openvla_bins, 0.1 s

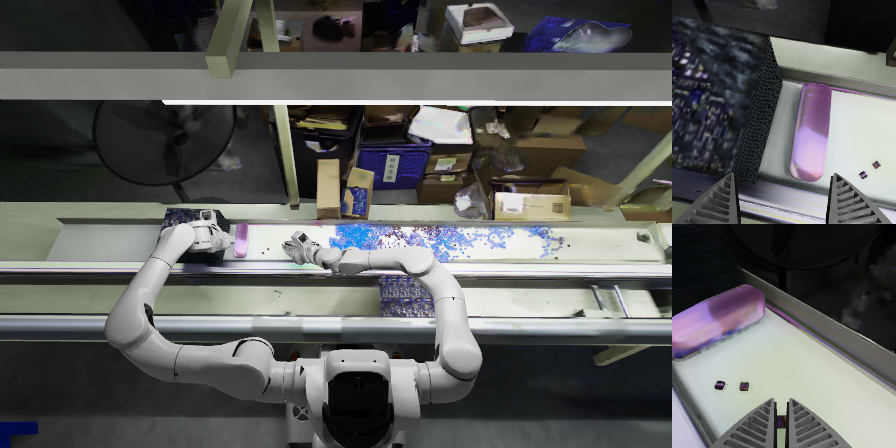R -208 87 1542, -62 -12 78, 66 -62 42, 7. L -425 70 1398, -10 11 99, 98 -16 11, 71. Camera 1381, 0 -56 -83

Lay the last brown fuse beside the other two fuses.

114 133 131 129 123 125 8 128 128 128 128 128 128 153
